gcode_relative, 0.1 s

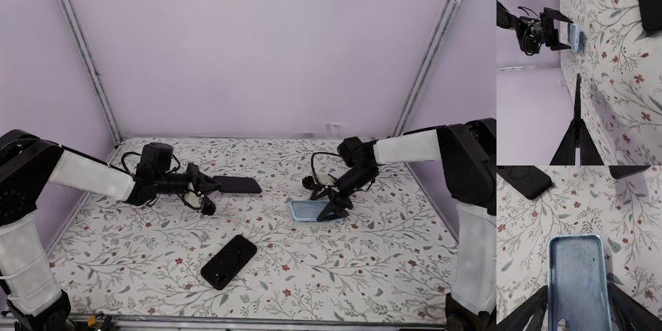R 346 -184 41, -6 61 -79, 100 7 -2, 75. L 362 109 113, 38 -83 -41, -18 36 -91, 8. Camera -178 3 643, 76 2 -64, 2 -100 -1

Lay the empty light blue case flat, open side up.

T1 G91 G1 X0.3 Y-0.2 Z-1.9 A-0.2 B0.1 C0.0 S35.0
T2 G91 G1 X3.8 Y5.0 Z-4.1 A-0.1 B0.1 C0.8 S0.0
